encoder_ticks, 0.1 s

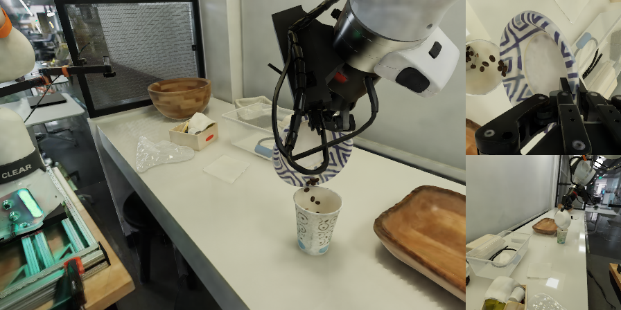R joints -60 31 -1 -86 36 94 -38, 430 -455 263, 35 56 -75, 43 62 66, 10. Camera 36 -701 428, 57 68 -46, 75 -66 -6
1369,2400,2034,1065,2458,3117,1618,10

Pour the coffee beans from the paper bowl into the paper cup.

1326,2469,2041,1153,2487,3047,1599,10
